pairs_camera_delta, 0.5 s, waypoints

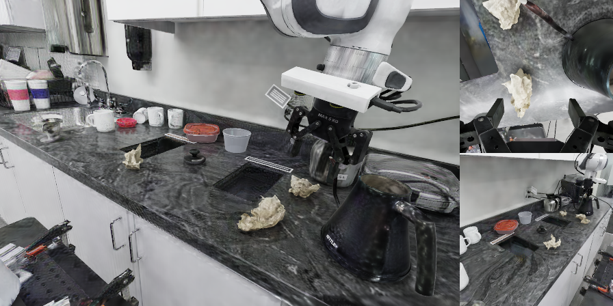R 165 27 458, -18 87 45, 64 45 -62, 85. Camera 335, 7 -93 -36

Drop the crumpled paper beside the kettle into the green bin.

position x=-82 y=+57 z=+40 rotation rx=-5.6 ry=+0.4 rz=-6.4 grip=+3
